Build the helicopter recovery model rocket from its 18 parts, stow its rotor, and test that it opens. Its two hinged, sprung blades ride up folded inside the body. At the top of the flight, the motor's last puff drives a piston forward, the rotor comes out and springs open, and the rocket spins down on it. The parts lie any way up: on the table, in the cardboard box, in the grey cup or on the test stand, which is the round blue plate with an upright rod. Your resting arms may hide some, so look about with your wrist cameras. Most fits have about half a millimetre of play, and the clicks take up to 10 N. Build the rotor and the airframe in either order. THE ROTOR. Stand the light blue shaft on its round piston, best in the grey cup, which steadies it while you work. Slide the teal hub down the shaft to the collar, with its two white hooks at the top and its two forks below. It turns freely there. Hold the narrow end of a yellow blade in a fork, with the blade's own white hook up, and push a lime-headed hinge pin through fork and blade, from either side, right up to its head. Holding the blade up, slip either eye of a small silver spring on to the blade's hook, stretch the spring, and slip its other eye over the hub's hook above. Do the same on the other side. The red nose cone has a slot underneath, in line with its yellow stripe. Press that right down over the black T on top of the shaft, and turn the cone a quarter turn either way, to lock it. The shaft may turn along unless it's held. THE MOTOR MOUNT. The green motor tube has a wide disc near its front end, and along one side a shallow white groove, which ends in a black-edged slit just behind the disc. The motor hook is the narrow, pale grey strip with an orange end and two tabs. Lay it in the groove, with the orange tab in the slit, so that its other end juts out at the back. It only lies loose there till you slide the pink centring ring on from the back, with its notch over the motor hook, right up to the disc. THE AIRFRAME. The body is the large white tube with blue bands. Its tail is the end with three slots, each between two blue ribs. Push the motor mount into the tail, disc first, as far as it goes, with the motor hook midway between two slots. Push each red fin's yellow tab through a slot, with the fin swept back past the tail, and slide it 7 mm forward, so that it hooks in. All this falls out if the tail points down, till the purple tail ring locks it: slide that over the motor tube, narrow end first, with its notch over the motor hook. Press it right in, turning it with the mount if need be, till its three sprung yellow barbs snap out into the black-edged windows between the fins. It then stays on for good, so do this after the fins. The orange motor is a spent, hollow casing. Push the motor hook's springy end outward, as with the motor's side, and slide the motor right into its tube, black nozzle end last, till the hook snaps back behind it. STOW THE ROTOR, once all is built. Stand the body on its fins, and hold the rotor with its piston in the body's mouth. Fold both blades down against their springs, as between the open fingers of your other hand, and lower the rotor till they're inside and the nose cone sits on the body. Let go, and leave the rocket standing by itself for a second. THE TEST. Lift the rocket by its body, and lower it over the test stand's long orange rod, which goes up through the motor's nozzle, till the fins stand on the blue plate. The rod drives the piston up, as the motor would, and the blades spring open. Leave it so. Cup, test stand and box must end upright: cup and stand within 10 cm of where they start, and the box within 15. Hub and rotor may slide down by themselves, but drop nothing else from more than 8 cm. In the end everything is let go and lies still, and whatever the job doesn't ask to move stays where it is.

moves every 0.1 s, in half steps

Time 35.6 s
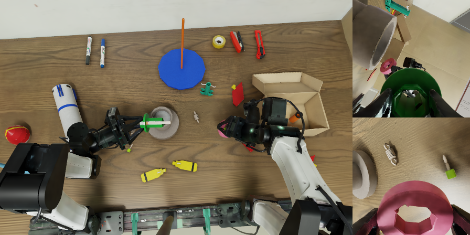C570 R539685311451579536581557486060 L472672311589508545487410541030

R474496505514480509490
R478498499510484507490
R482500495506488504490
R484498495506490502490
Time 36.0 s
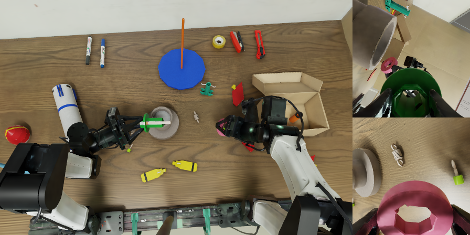C570 R538684311448577536580559491060 L472672311589508545487410541030

R486500495504492502490
R486500495504492502490
R488500495504492502490
R490500493504494502490
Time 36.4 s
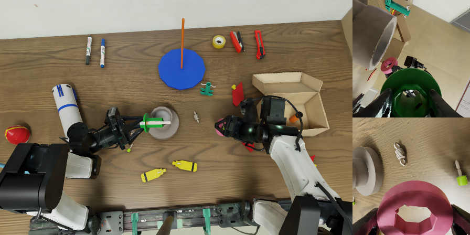C570 R537684311446576536580559494060 L472672311589508545487410541030

R494500496
R496500496
hold
hold
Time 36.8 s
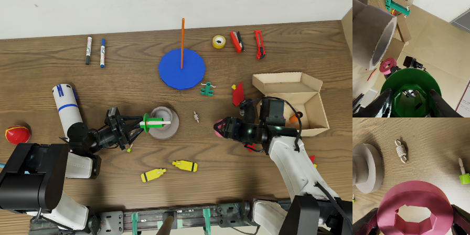C570 R536685311445576535580560495060 L472672311589508545487410541030

R500496502
R500496502
R500496502
hold
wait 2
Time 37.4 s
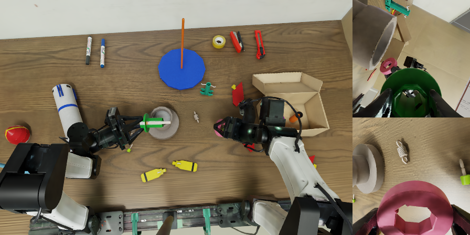C570 R536684311445576536580560496060 L472672311589508545487410541030

R487488513512490505490
R472476529524478507490
R458472528529466512490
R451474523531462512490
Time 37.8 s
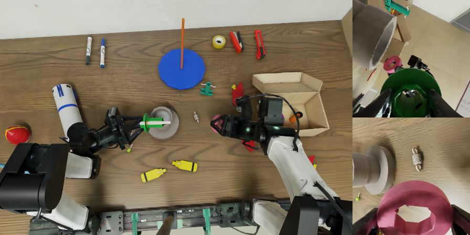C570 R532681314439569539578562511060 L472672311589508545487410541030

R449476521533460514490
R449474519535460514490
R451478511531460514490
R452478507531460514490
